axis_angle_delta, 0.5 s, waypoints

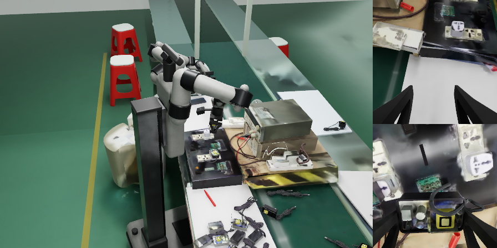R 281 -1 195, -8 6 -99, 50 86 1, 69. L 400 303 225, -14 -77 -62, -98 17 0, 46. Base. Camera -471 -1369 1277, 32 76 -56, 92 -39 0

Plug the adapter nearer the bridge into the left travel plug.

right position: 1.3 9.1 -2.3; rotation: -0.03 0.00 1.00 12.9; gripper: 2.7
left rotation: 0.54 -0.40 0.74 0.1; gripper: 4.6
base: 0.0 0.0 0.1
